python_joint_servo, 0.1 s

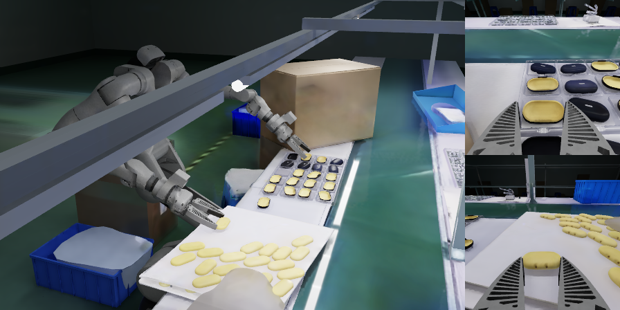R joints -140 -20 29 -142 32 -27 5, 426 -354 51, 91 7 -42, 8 -100 1, 68. L joints 114 68 -22 -113 -79 37 17, 562 454 38, 77 1 -64, 1 -100 0, 87. Camera 971 -1660 803, -33 88 -34, 94 35 0
right.servo_j([-2.443, -0.341, 0.499, -2.485, 0.553, -0.465, 0.086])
right.gripper.move(0.068)
left.servo_j([1.986, 1.181, -0.376, -1.970, -1.384, 0.652, 0.299])
left.gripper.move(0.087)

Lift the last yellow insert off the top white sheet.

right.servo_j([-2.445, -0.339, 0.515, -2.518, 0.571, -0.499, 0.069])
right.gripper.move(0.060)
left.servo_j([1.992, 1.186, -0.408, -1.984, -1.411, 0.681, 0.310])
